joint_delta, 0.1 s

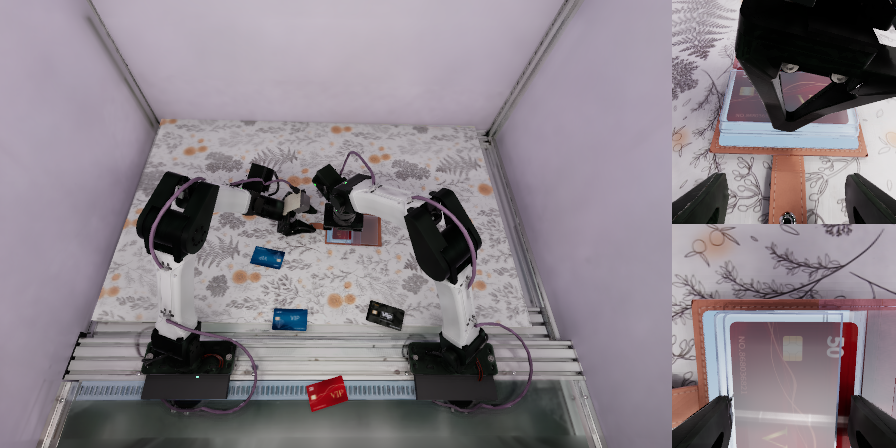R joints 40 122 86 -43 9 40, 357 -48 24, 25 0 -97, -4 -100 -1, 56. L joints -18 123 66 -4 59 56, 361 37 37, -2 -89 -45, -100 2 1, 58. Camera -110 4 850, 49 -4 -87, 0 -100 4

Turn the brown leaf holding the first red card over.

R473453432583417493496 L500500500500500500501
